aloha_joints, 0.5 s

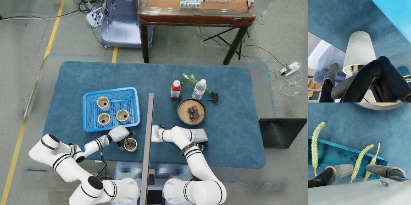R joints 95 -117 12 -52 81 109 -40, 283 -270 70, -4 -13 -99, 31 -95 11, 24, tips -5 99 115, -19 117 147, -21 81 87, -36 80 73, -52 81 66. L joints -44 -71 13 -99 96 55 -4, 258 145 91, -40 -48 -78, 76 -65 1, 86, tips 5 73 140, 15 149 147, 23 71 93, 31 80 72, 46 87 62. Camera 16 -29 1314, 38 2 -93, 1 -100 -2
[-0.774, -1.240, 0.230, -1.719, 1.684, 0.966, -0.076, 0.91, 0.005, 0.073, 0.140, 0.015, 0.149, 0.147, 0.023, 0.071, 0.093, 0.031, 0.080, 0.072, 0.046, 0.087, 0.062, 1.655, -2.045, 0.209, -0.907, 1.410, 1.897, -0.701, 0.25, -0.005, 0.099, 0.115, -0.019, 0.117, 0.147, -0.021, 0.081, 0.087, -0.036, 0.080, 0.073, -0.052, 0.081, 0.066]

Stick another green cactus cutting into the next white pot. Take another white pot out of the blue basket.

[-0.757, -0.936, 0.201, -2.030, 1.381, 0.951, -0.007, 0.98, 0.005, 0.073, 0.140, 0.015, 0.149, 0.148, 0.023, 0.071, 0.093, 0.031, 0.080, 0.072, 0.046, 0.087, 0.062, 1.655, -2.045, 0.209, -0.907, 1.410, 1.897, -0.701, 0.25, -0.005, 0.100, 0.115, -0.019, 0.117, 0.147, -0.021, 0.081, 0.087, -0.036, 0.080, 0.073, -0.052, 0.081, 0.066]
